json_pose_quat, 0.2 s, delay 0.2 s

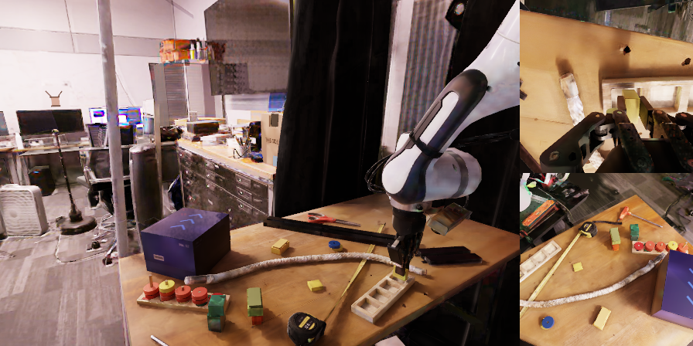R 369 -224 44, 1 0 -100, 7 100 0, 16. Camera 136 475 469, 71 -66 -25, -69 -73 -2
{"arm": {"position": [0.369, -0.224, 0.044], "rotation": [0.005, 0.036, 0.999, -0.002], "gripper": 0.016}}

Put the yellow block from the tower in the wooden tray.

{"arm": {"position": [0.371, -0.227, 0.032], "rotation": [0.002, 0.035, 0.999, -0.001], "gripper": 0.005}}
